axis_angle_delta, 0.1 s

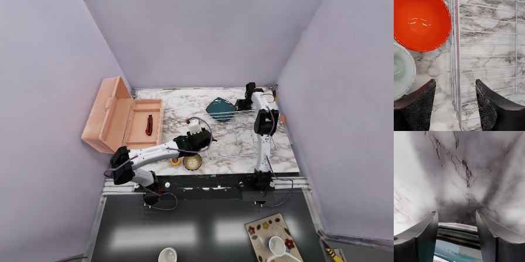R 547 -260 19, 25 13 -96, -97 -1 -25, 45. L 220 8 164, 75 -22 -62, 5 -92 38, 50. Camera -167 41 950, 49 0 -87, -1 -100 0

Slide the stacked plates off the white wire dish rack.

right position: 0.0 1.4 0.6; rotation: -0.99 0.09 0.10 5.1; gripper: 4.3
left position: 0.0 0.0 0.0
